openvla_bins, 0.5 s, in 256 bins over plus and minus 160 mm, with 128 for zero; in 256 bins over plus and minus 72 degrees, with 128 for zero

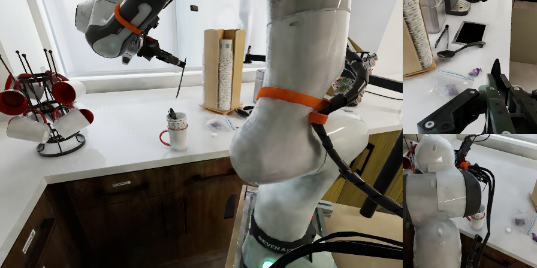R -76 -264 779, 79 20 58, 46 42 -78, 10. Camera 802, 0 -88 -48

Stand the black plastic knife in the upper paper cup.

117 183 151 129 128 128 1
